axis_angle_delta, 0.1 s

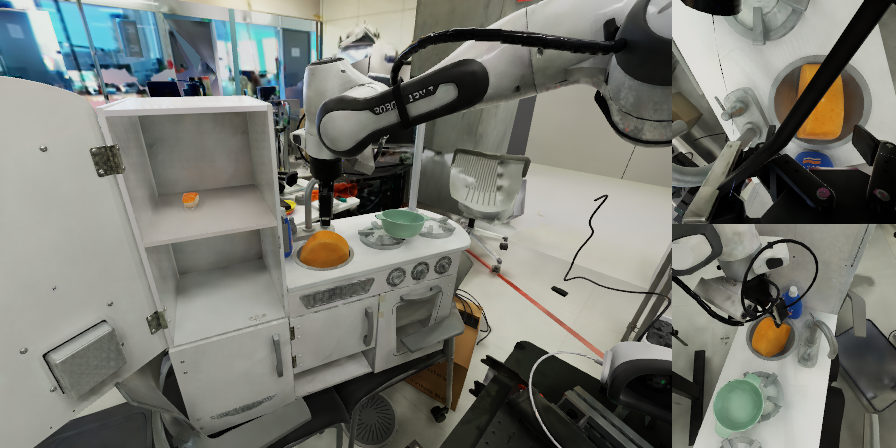R 773 -12 114, 18 -14 -97, -73 64 -22, 79. Camera 216 425 426, 69 -58 -43, -64 -77 0

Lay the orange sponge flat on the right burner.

position: -0.5 0.7 -0.3; rotation: 0.03 0.86 -0.50 1.0; gripper: 8.0
